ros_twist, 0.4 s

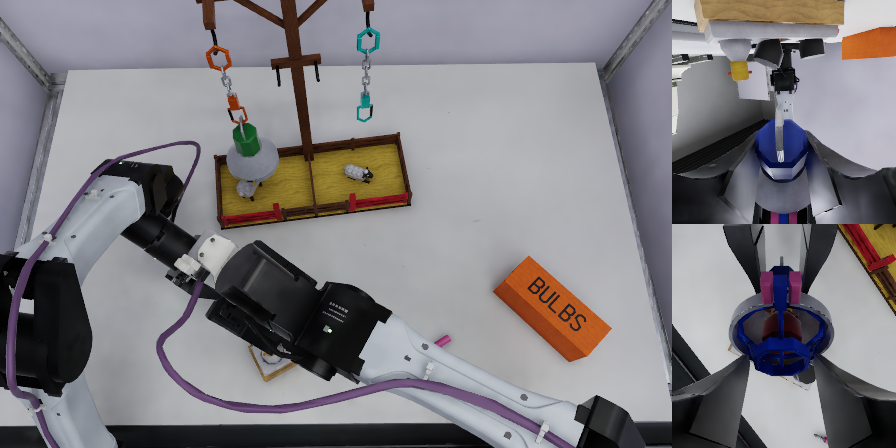R 234 75 192, 37 52 -77, 85 -52 6, 57. L 269 125 126, -40 -71 -58, 85 -53 5, 36. Camera 68 -35 899, 37 2 -93, 0 -100 -2

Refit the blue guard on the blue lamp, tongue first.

right_twist: {linear: {x: -0.016, y: -0.026, z: 0.029}, angular: {x: 0.00, y: 0.00, z: 0.00}}
right_gripper: {position: 0.060}
left_twist: {linear: {x: 0.000, y: 0.000, z: -0.001}, angular: {x: 0.01, y: 0.00, z: 0.00}}
left_gripper: {position: 0.000}
